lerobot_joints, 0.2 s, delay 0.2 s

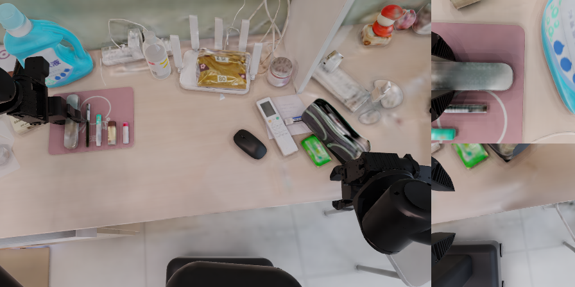R joints 76 -102 -75 -153 161 -76 -66, 286 -290 111, 0 0 -100, -100 5 0, 54. L joints 78 127 63 -57 121 64 16, 518 472 25, 17 2 -99, 12 -99 0, 36. Camera 167 11 849, 32 1 -95, 1 -100 -1
{"right_j1.pos": 75.7, "right_j2.pos": -101.7, "right_j3.pos": -75.3, "right_j4.pos": -152.6, "right_j5.pos": 161.2, "right_j6.pos": -75.6, "right_j7.pos": -65.9, "right_grip.pos": 57, "left_j1.pos": 78.0, "left_j2.pos": 126.6, "left_j3.pos": 62.7, "left_j4.pos": -56.8, "left_j5.pos": 121.4, "left_j6.pos": 64.1, "left_j7.pos": 16.1, "left_grip.pos": 39}

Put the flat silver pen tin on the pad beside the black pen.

{"right_j1.pos": 75.7, "right_j2.pos": -101.7, "right_j3.pos": -75.3, "right_j4.pos": -152.6, "right_j5.pos": 161.2, "right_j6.pos": -75.6, "right_j7.pos": -65.9, "right_grip.pos": 57, "left_j1.pos": 78.8, "left_j2.pos": 126.8, "left_j3.pos": 62.6, "left_j4.pos": -56.5, "left_j5.pos": 120.8, "left_j6.pos": 63.2, "left_j7.pos": 15.3, "left_grip.pos": 29}
